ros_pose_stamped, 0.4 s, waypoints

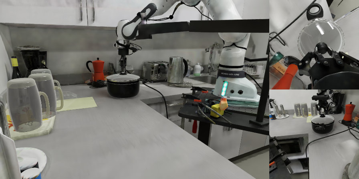R 671 12 175, 0 0 -100, -42 91 0, 46. Camera -43 1047 373, 50 -83 -26, -86 -51 0
pose: {position: {x: 0.6710, y: 0.0117, z: 0.1747}, orientation: {x: 0.214, y: -0.977, z: -0.001, w: 0.001}}
gripper: {position: 0.0459}

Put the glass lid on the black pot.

pose: {position: {x: 0.6683, y: 0.0120, z: 0.1741}, orientation: {x: 0.213, y: -0.977, z: -0.003, w: 0.007}}
gripper: {position: 0.0053}
